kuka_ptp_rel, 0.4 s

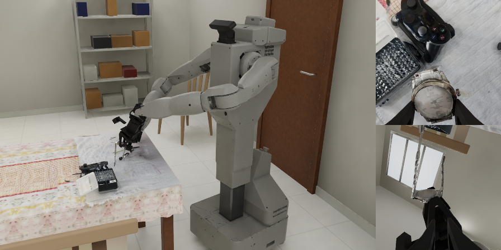R joints -40 -52 68 89 139 -22 -8, 660 -115 148, 63 78 -2, -74 59 -31, 13. L joints 83 27 -99 -78 78 47 2, 729 -37 171, 36 -36 -86, -81 -58 -10, 40. Torso joints -329. Base. Camera 1411 1511 879, -54 -77 -34, -82 57 0

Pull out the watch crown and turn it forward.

R: PTP_REL {A1 -12.01, A2 0.84, A3 15.53, A4 -2.05, A5 0.00, A6 -3.51, A7 7.64}
R: GRIP(12.9)
L: PTP_REL {A1 -0.33, A2 0.13, A3 -0.28, A4 0.00, A5 0.00, A6 0.02, A7 0.25}
L: GRIP(0.0)
